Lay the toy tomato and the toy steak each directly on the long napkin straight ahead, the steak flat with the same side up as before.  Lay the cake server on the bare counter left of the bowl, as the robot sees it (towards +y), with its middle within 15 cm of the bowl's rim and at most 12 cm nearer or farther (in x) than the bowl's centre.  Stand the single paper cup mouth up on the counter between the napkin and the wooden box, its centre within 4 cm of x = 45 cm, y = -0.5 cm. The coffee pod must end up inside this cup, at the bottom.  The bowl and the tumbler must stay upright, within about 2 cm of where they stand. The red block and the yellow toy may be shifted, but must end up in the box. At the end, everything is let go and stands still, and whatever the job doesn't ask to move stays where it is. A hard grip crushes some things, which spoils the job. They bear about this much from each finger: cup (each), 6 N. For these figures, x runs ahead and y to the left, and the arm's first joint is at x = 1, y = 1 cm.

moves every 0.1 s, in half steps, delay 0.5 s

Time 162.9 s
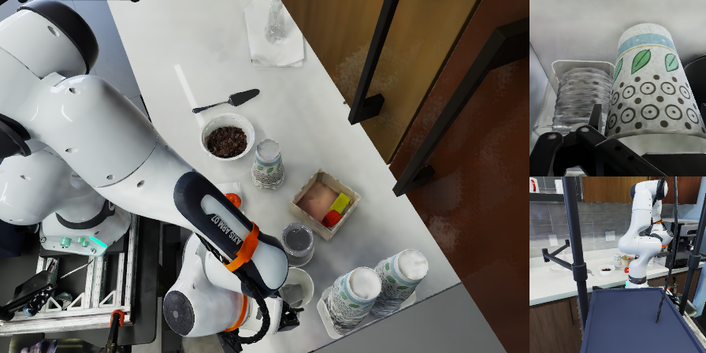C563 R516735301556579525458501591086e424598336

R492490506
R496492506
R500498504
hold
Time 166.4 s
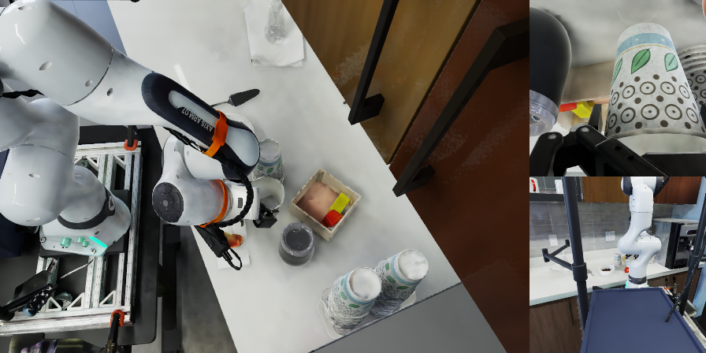C563 R502732356548580536441499581086e405592349

R498520492
R494514492
R490512490
R486514490
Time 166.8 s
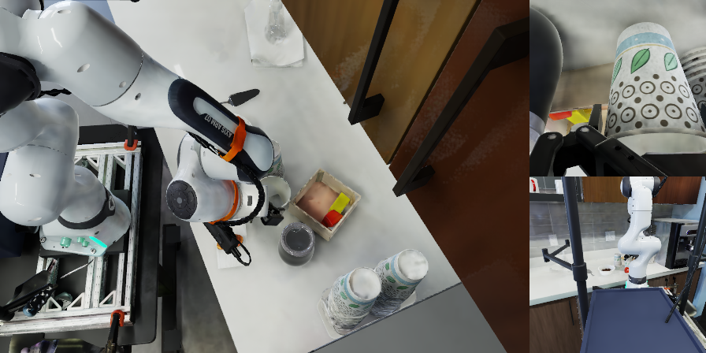C563 R505738358547580536441498581086e414594349

R482514490
R488510492
R494506496
hold
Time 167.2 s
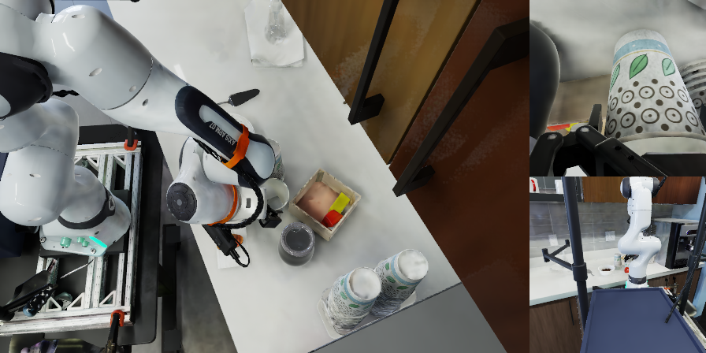C563 R504741358547581535441499581086e417594349

R502500498502500494500
R502500498502500494500
R490502486
R478502476
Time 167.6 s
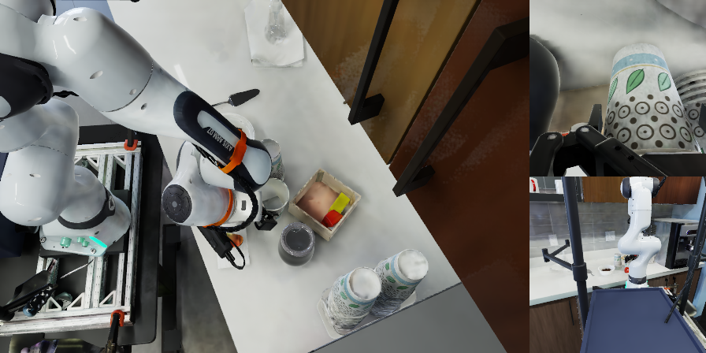C563 R501743357547581535441499581086e417594349

R469486467498500502500
R465466469494500506500
R468426477488498516500
R470390483484500522500
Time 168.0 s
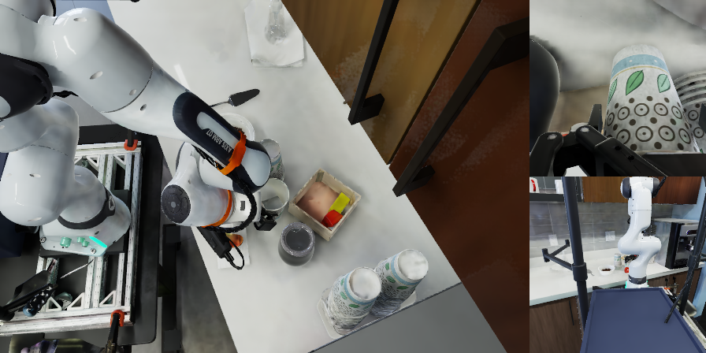C563 R501743357547581535441500581086e417594349

R476380490482502522500e322480513
R478380496482504518500e322486521
R480406500484506512500e356494519
R480436496488508504500e394498516
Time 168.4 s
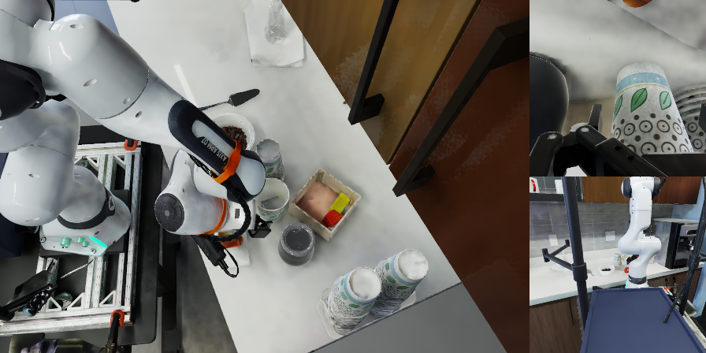C563 R497744352545583534441499580086e414594348

R480464496494508500500
R484484496496506500500
R490492496
R496492498
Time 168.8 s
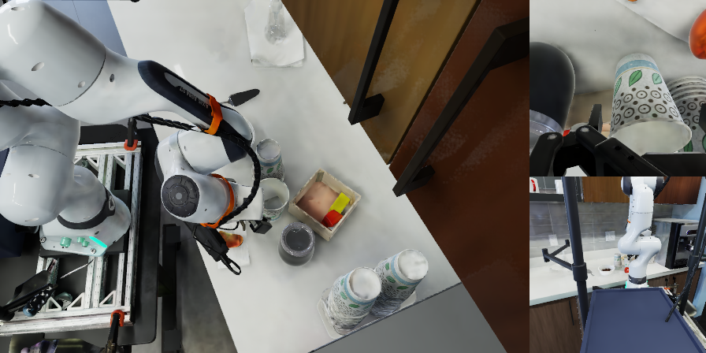C563 R496732350534589530439497579086e400591349

R498492498
R500490500
R498492500
R498494498
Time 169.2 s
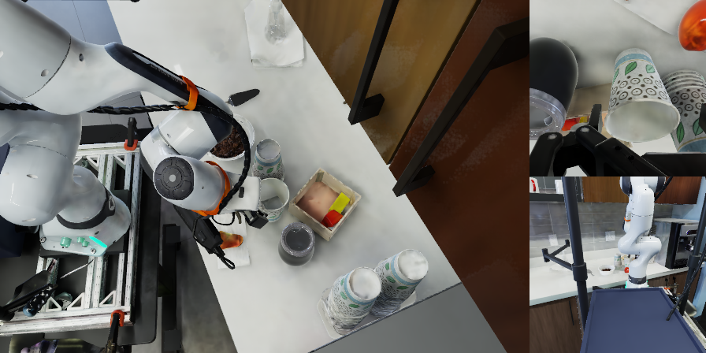C563 R494727350534590526440499580086e390591350

hold
hold
hold
hold
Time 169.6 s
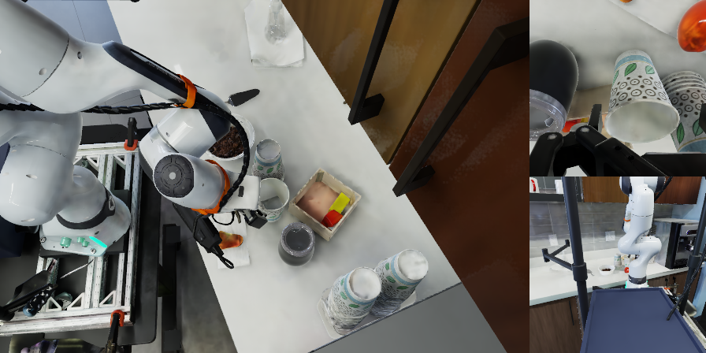C563 R493726350534591525441499581086e390591351

hold
hold
hold
hold
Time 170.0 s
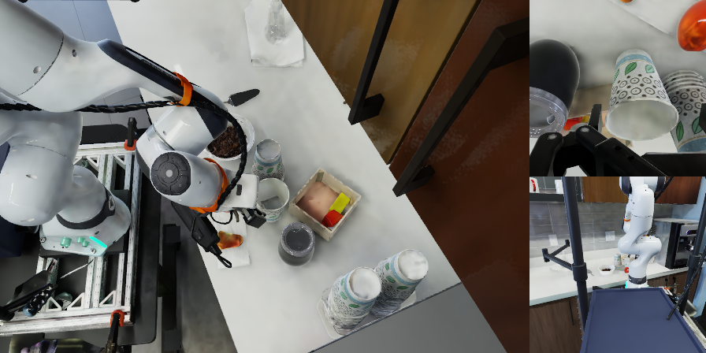C563 R493726350534591524442500581086e388591351

hold
hold
hold
hold
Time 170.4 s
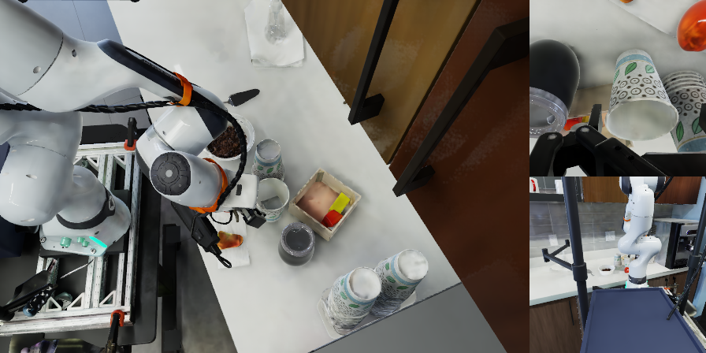C563 R493726350534591524442500581086e388591351

hold
hold
hold
hold
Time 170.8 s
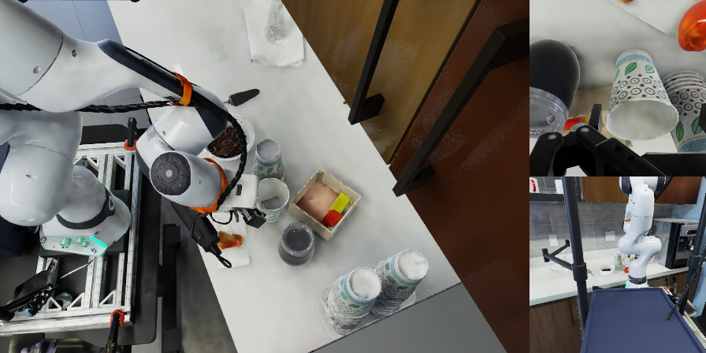C563 R493726350534591524442500581086e388591351

hold
hold
hold
hold
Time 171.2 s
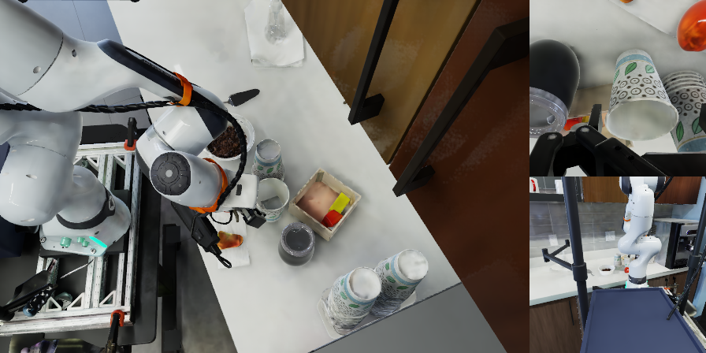C563 R493726350534591524442500581086e388591351

done
